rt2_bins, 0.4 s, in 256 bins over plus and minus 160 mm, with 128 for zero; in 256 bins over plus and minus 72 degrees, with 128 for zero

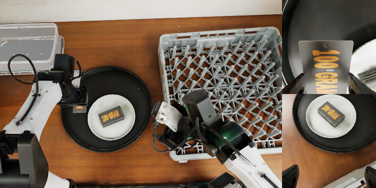R 201 -60 198, 28 61 -74, 91 -42 0, 78. L 333 232 86, 14 -1 -99, 0 -100 1, 49. Camera 23 -7 900, 37 1 -93, -3 -100 -2

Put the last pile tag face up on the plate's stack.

0 128 128 128 128 128 128 41 112 73 127 135 131 62 129
